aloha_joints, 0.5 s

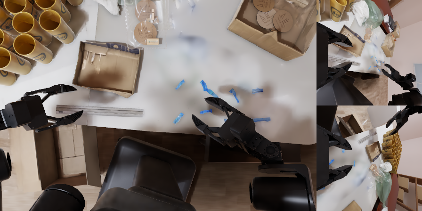R joints -8 -31 22 -153 -2 79 54, 330 -23 139, 26 74 -62, 94 -34 -1, 57. L joints 48 21 63 -151 17 32 -81, 231 325 179, 50 -61 -62, -81 -58 -9, 57. Camera 265 124 851, 5 -3 -100, 33 -94 4
[0.833, 0.364, 1.092, -2.631, 0.302, 0.564, -1.408, 0.60, -0.147, -0.541, 0.386, -2.667, -0.029, 1.376, 0.935, 0.61]

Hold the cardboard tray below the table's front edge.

[0.952, 0.473, 0.983, -2.584, 0.189, 0.421, -1.442, 0.49, -0.568, -0.317, 0.856, -2.341, -0.040, 1.442, 0.920, 0.46]
